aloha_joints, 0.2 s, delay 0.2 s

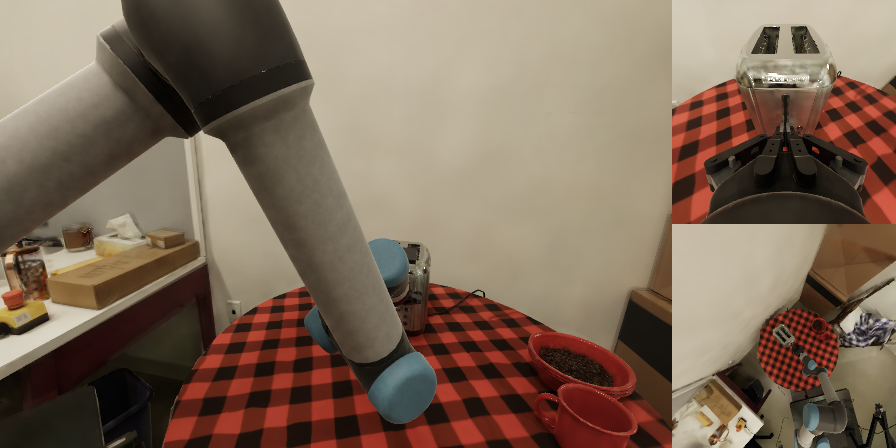R joints -203 -36 101 -193 -54 -37, 763 -20 110, 69 34 -64, 44 -90 0, 2. Camera 217 -354 457, 70 68 -24, 70 -72 0
[-3.539, -0.624, 1.766, -3.376, -0.950, -0.638, 0.02]

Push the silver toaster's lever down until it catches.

[-3.540, -0.602, 1.757, -3.388, -0.952, -0.636, 0.00]
